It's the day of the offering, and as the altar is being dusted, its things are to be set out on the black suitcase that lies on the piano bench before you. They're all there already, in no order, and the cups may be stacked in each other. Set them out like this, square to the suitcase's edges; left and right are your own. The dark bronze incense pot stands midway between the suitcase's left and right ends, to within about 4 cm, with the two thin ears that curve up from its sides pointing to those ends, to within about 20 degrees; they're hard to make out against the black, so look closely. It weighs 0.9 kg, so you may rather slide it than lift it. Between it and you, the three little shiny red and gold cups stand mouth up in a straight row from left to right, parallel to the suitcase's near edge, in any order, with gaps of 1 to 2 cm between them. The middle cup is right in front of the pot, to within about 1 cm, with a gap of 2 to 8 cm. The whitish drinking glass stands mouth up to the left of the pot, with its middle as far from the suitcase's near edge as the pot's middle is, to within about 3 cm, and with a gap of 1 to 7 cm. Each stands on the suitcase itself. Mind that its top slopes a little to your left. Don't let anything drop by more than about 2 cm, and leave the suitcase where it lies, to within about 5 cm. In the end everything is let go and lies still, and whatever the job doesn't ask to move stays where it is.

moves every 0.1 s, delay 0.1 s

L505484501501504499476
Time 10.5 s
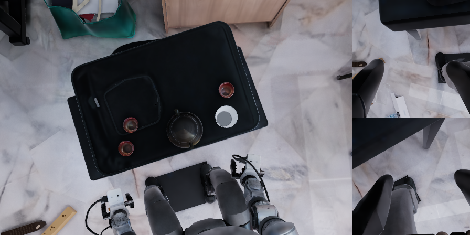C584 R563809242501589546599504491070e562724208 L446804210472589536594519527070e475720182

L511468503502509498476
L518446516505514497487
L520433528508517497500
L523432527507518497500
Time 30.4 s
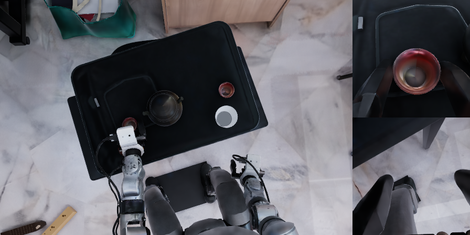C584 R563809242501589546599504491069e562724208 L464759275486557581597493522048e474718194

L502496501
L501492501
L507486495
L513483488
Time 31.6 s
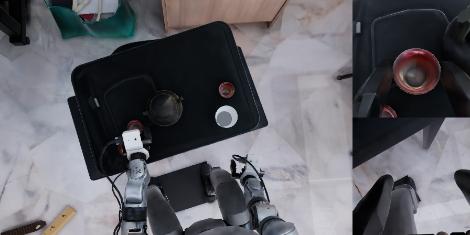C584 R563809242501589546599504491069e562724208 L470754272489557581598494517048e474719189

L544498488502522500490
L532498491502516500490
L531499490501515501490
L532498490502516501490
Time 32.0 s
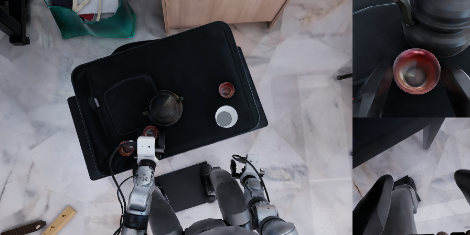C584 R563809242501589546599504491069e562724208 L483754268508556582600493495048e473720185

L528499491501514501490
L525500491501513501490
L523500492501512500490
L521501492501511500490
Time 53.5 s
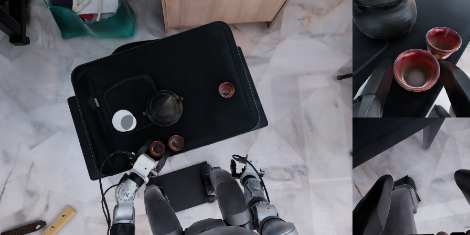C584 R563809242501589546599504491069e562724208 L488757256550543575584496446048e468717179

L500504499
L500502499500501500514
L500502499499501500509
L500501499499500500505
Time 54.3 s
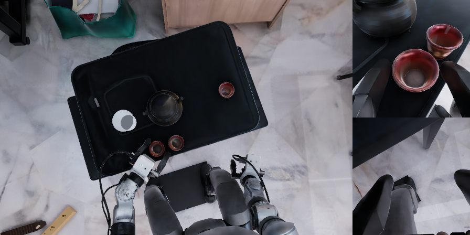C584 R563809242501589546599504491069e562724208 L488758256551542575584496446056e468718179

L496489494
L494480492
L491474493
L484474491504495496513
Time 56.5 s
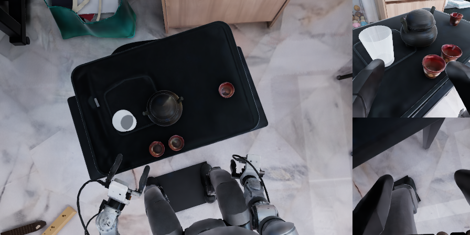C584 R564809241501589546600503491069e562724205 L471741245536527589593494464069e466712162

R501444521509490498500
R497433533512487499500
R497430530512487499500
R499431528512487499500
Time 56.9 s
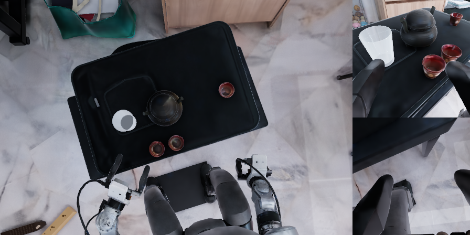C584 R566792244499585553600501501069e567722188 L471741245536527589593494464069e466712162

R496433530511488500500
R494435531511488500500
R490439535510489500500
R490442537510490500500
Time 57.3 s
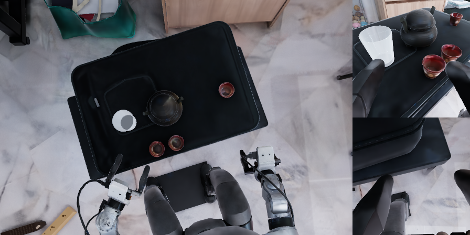C584 R565771254491578562599498516069e573719185 L471741245536527589593494464069e466712162

R485449542510490501500
R482455545510490501500
R486470534507493501500
R491483521504496500500
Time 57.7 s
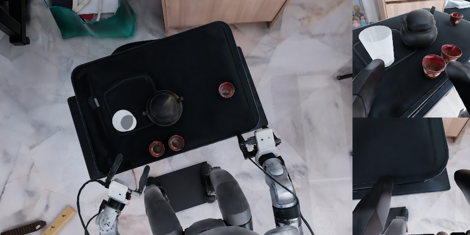C584 R558754269482570569596497528069e577720195 L471741245536527589593494464069e466712162

R495491513502498500500
R495491515503498500500
R494492514503497500500
R494492514503497500500
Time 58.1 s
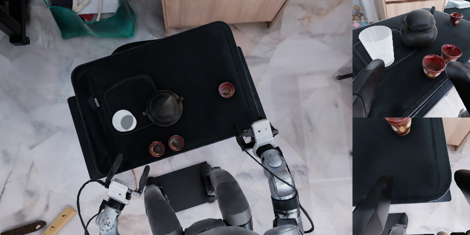C584 R555751275479568571595496532069e576721201 L471741245536527589593494464069e466712162

R493491515503497500500
R494491514503498500500
R494493514503498500500
R494493515503497500500
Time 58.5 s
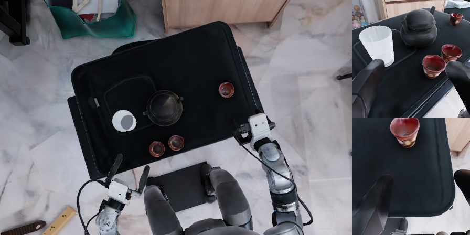C584 R552749279476566571594496535069e576721205 L471741245536527589593494464069e466712162

R494493516504497501500
R494492517504497501500
R493493516504498500500
R494492516504498500500
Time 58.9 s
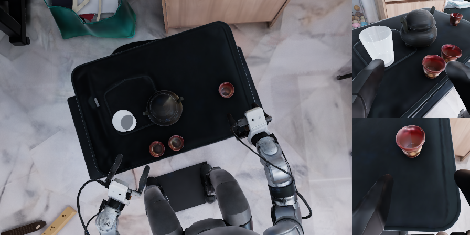C584 R549748283473564572592497538069e575721209 L471741245536527589593494464069e466712162

R495493514504498500500
R496493513503498500500
R496493513503498500500
R497493512503499500500
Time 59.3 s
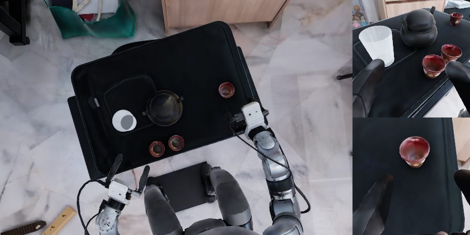C584 R547747287470563572591496541069e574721213 L471741245536527589593494464069e466712162

R497493511504499500500
R498493511504499500500
R497492510504499500500
R498492510503499500500
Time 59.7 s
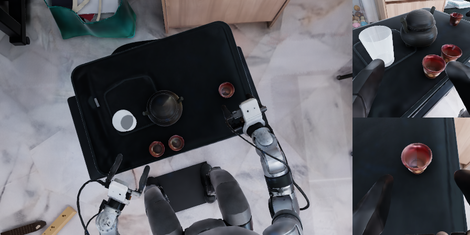C584 R545747290469561573591496542069e574720215 L471741245536527589593494464069e466712162

R498492509503499500500
R498493509
R499493509503500500500
R499492509503499500500
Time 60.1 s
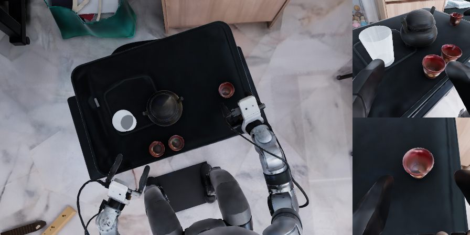C584 R544746291468561573590496543069e573720217 L471741245536527589593494464069e466712162

R499492508503499500500
R498492508503499500500
R498492508504500500500
R498492509504500500500
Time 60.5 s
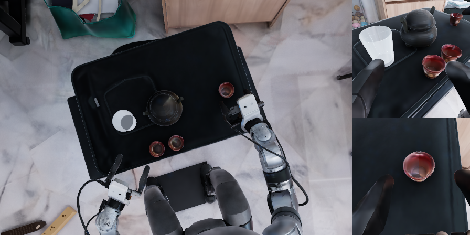C584 R543746293467560573590495544069e573720218 L471741245536527589593494464069e466712162

R498492509503500501500
R498492509503499501500
R498492508503499501500
R498492507503499500500
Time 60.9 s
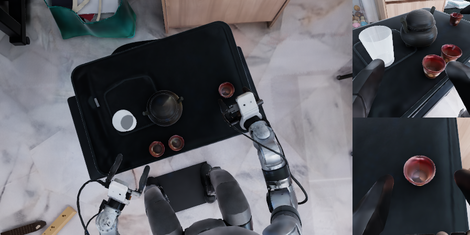C584 R543746294467560573589495545069e572719219 L471741245536527589593494464069e466712162

R499492507
R500492506
R501492505
R501491505503500500500
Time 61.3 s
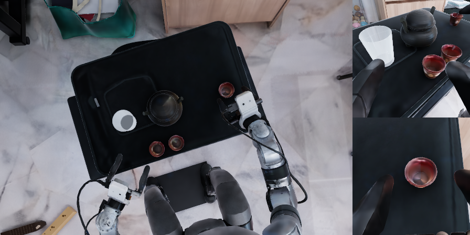C584 R542746295466560573589495545069e572719220 L471741245536527589593494464069e466712162

R501492505
R501493504
R501494503
R501496502
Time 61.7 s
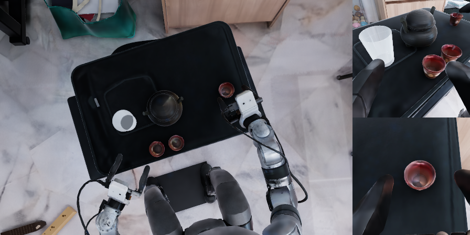C584 R542745295466558574589494545069e572719220 L471741245536527589593494464069e466712162

R501498501
hold
hold
R498505503500500500492
R497510505500500500492
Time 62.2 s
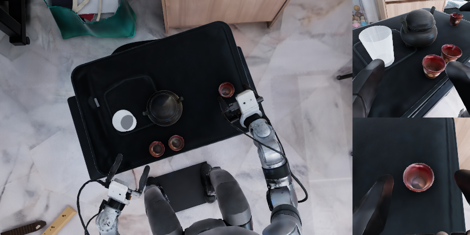C584 R542744296466557574589494545068e572719220 L471741245536527589593494464069e466712162

R495516507499500500495
R493519506
R493518506
R495515503
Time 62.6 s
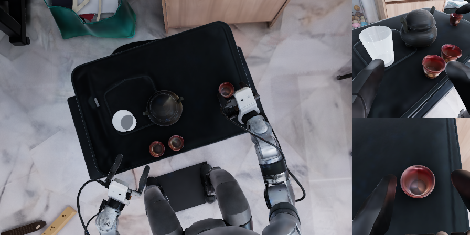C584 R541748299467557575589494545062e570719222 L471741245536527589593494464069e466712162

R494514503
R494513503
R493512503
R495511501
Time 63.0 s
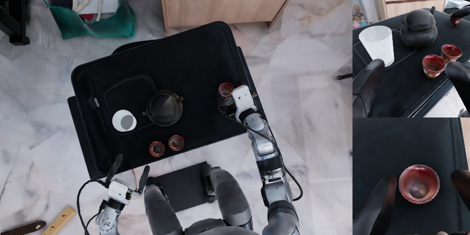C584 R540751301467557575589494544062e569719224 L471741245536527589593494464069e466712162

R495509501
R495507500499500500476
R495504499500499501476
R496503498500499501486
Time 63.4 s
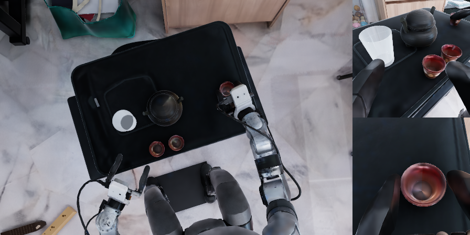C584 R540753302467557575589494544050e567718224 L471741245536527589593494464069e466712162

R497502498499499500491
R497503498499500500491
R497503498499500500490
R497499498
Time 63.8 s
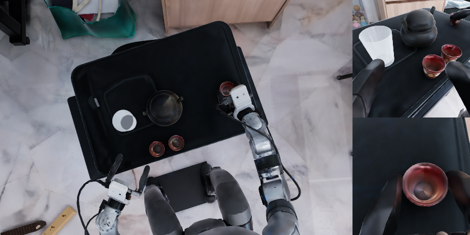C584 R539753301466557575589494545048e567719224 L471741245536527589593494464069e466712162

R498495499
R493489491
R488484485
R489486488
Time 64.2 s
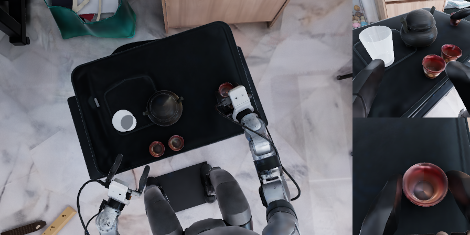C584 R538752299467558574589494545048e567719223 L471741245536527589593494464069e466712162

R493491495
R498497499
hold
hold
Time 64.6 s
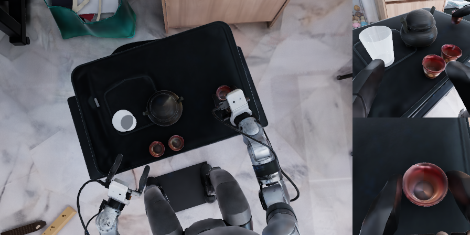C584 R536749297466558574589494545048e567720221 L471741245536527589593494464069e466712162

R495500495500497500490
R492500490500494500490
R489501486500491500490
R489500486500491500490
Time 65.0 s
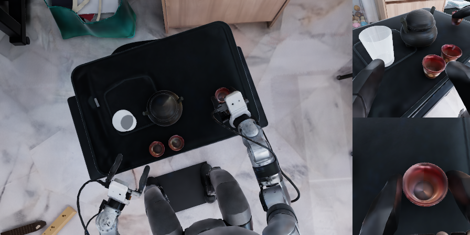C584 R535750295464558573587494548048e568720220 L471741245536527589593494464069e466712162

R491499490500493500490
R491498490500493501490
R491500488500492500490
R491501486500491500490
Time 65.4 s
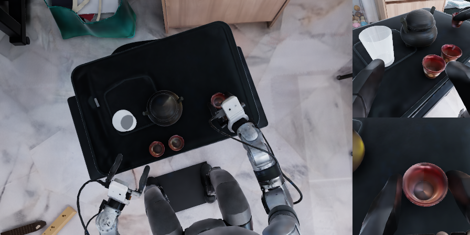C584 R532750291457558569583494556048e570720219 L471741245536527589593494464069e466712162

R490500486500491500490
R490499487500492500490
R489500486500491500490
R490501486500491500490
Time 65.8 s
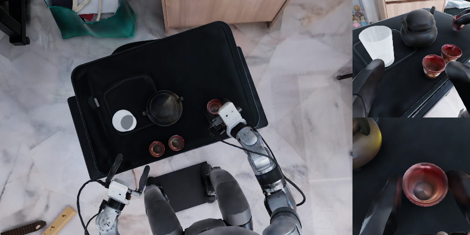C584 R529750286451559564577495564048e572720217 L471741245536527589593494464069e466712162

R490501486500491500490
R490500486500491500490
R490500486500492500490
R491500486500492500490
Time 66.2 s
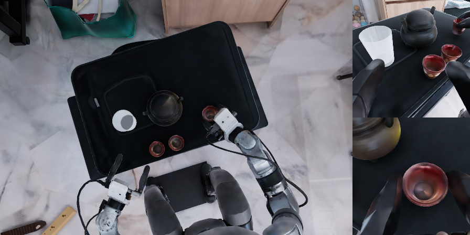C584 R525751281444559558569495572048e573720216 L471741245536527589593494464069e466712162

R491501486500491500490
R491501486500491499490
R491501486500491499490
R492501486500492499490
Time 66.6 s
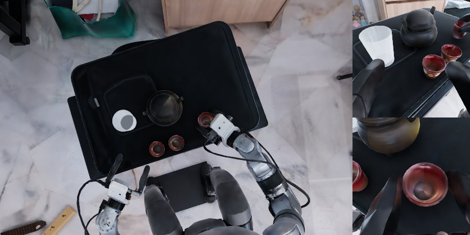C584 R522751276438560551562496579048e574720215 L471741245536527589593494464069e466712162

R495501490500495500490
R495501492500495500490
R495501492501495500490
R495502491500494499490
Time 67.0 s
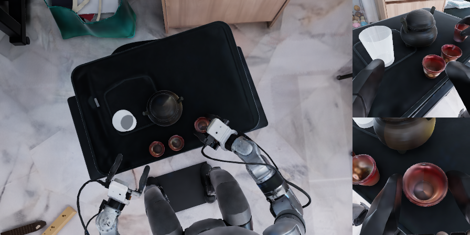C584 R519752272435560547556496583048e575720215 L471741245536527589593494464069e466712162

R496502492501495499490
R496502493500496499490
R496501494501496500490
R497501494500496500490
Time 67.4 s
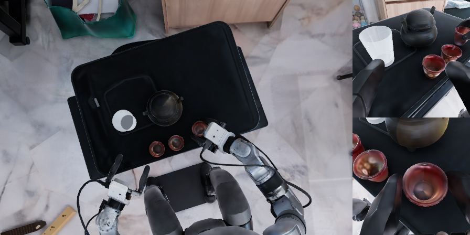C584 R517752269433560543551496586048e576720214 L471741245536527589593494464069e466712162

R497501495500496500490
R499502495
R499502496500498500490
R500501498
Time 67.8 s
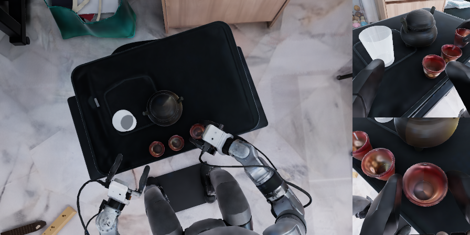C584 R516753267431560540547496588048e576720214 L471741245536527589593494464069e466712162

R499502497
R500503497500499499490
R500503497
R499503497
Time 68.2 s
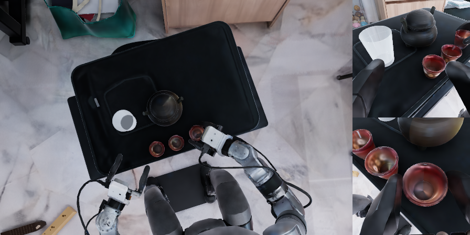C584 R515753266430560538546496589048e576720214 L471741245536527589593494464069e466712162

R499503497501499500490
R498504497
R499504497
R499505496499499500490
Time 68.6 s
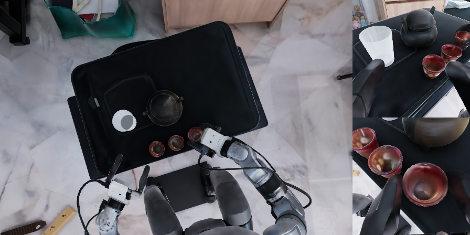C584 R514753265429560538544496590048e576720214 L471741245536527589593494464069e466712162

R499504496
R499504497
R500503499
R501502499
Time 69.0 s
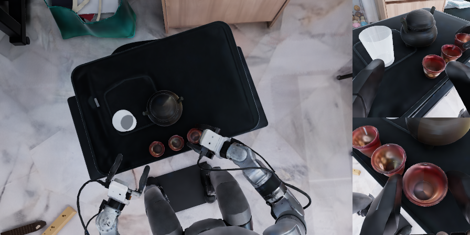C584 R514754264429560537543496590048e576720213 L471741245536527589593494464069e466712162

R502502499
R501502499
R501501500
hold
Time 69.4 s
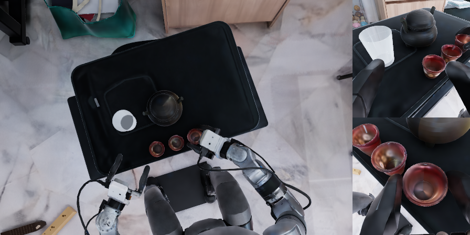C584 R514755263429560537543496590048e576720213 L471741245536527589593494464069e466712162

hold
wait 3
R502502501
R503505501
R502505501
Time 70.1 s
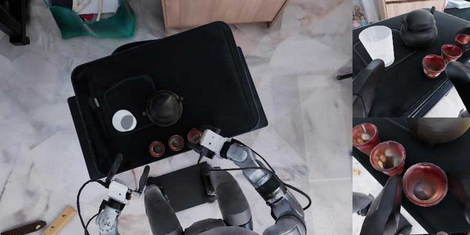C584 R514755264429560537544496590048e576720213 L471741245536527589593494464069e466712162

R501504501
R501503500500500499514
R501502500500500499508
R500502499499500499505
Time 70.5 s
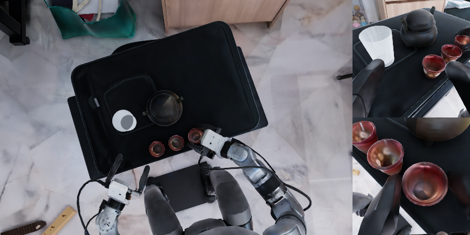C584 R515756264429560537543496590053e576720213 L471741245536527589593494464069e466712162

R500501499
hold
hold
R501493499
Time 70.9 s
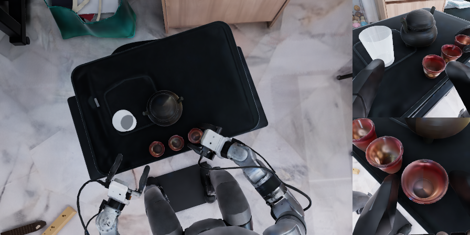C584 R515757264429561537544496590056e576720213 L471741245536527589593494464069e466712162

R503486497
R506477495
R510473495
R516473498503504504513
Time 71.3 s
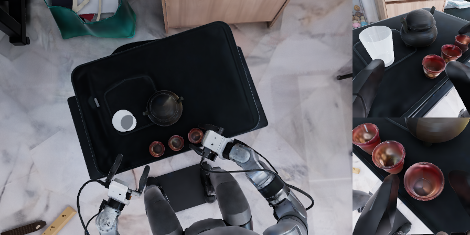C584 R516752263430561537543495590056e578719212 L471741245536527589593494464069e466712162

R522474501505508508513
R526474505507510511508
R527471509509511512500
R528471510510511512500
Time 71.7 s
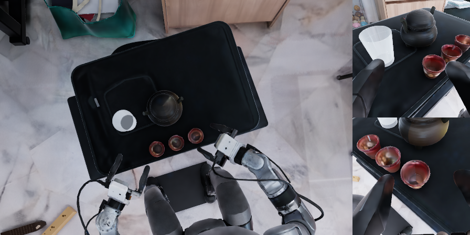C584 R524745262429554545551496586068e582718205 L471741245536527589593494464069e466712162

R528471509510511512500
R527471508510511511500
R526472507510511511500
R517481505507507507500
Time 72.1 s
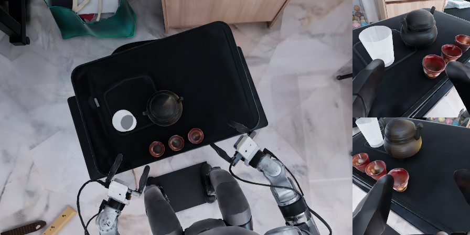C584 R534737265430539559563495577068e585716197 L471741245536527589593494464069e466712162

R508489503504503504500
R502495501
R502498500
R502499500
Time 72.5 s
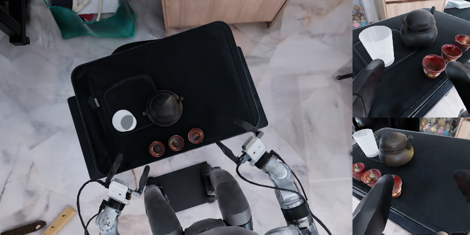C584 R536733266431533564566495575068e585716194 L471741245536527589593494464069e466712162

hold
hold
hold
hold
